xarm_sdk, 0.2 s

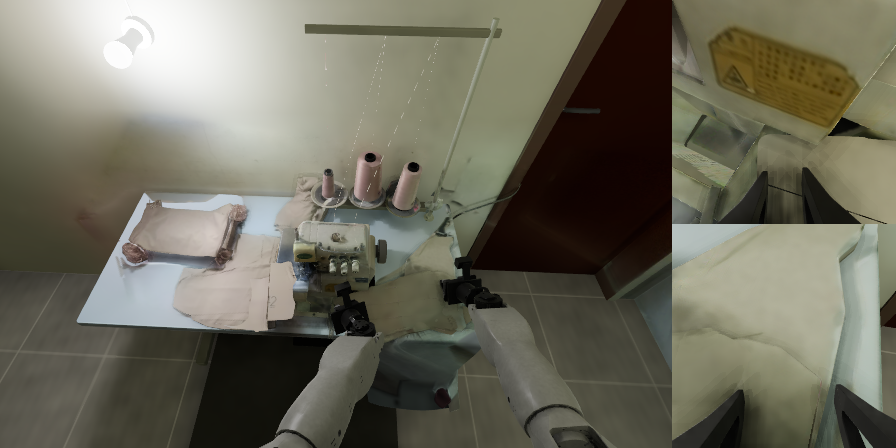R 641 -304 31, 72 12 -68, 16 -99 0, 55. L 564 42 19, 68 25 -69, 35 -94 1, 21. Base. Camera 162 62 982, 60 0 -80, 0 -100 0
right.set_servo_cartesian([641.1, -303.7, 30.8, -179.6, -46.9, 8.8])
right.set_gripper_position(520)
left.set_servo_cartesian([564.0, 41.7, 19.0, 179.2, -46.5, 20.9])
left.set_gripper_position(195)
base.move(0.0, 0.0, 0.0)

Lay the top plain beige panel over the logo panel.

right.set_servo_cartesian([639.6, -304.6, 27.4, -179.4, -46.2, 8.6])
right.set_gripper_position(119)
left.set_servo_cartesian([562.9, 42.0, 15.8, 179.5, -46.2, 20.7])
left.set_gripper_position(0)
base.move(-0.1, 0.1, 0.0)
